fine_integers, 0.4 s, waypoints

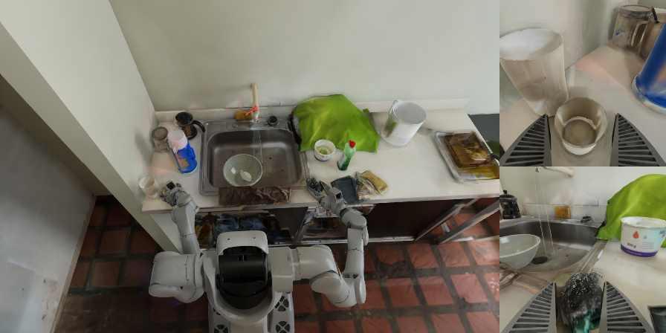R 532 -396 19, 85 36 -38, 39 -92 0, 70. L 547 400 34, 59 48 -65, 63 -78 1, 98. Camera -199 -24 1342, 56 -1 -83, -5 -100 -2
53234,-39633,1903,-23905,-4862,-16048,7018,54732,40017,3391,-24704,-8812,-11497,9830

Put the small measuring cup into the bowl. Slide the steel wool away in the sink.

53296,-39625,1886,-23922,-4800,-16086,6946,54818,40199,3485,-24622,-8808,-11502,10022
